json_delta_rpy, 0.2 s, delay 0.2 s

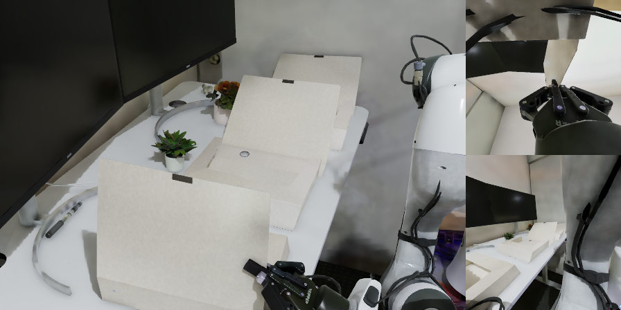R 430 481 167, 90 1 44, -4 100 5, 2. Camera 242 1088 745, 30 -81 -50, -94 -35 1

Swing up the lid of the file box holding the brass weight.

{"arm": {"position": {"x": -0.6, "y": -10.8, "z": 1.8}, "rotation": {"roll": 0.9, "pitch": 0.2, "yaw": -0.2}, "grip": 0.00}}
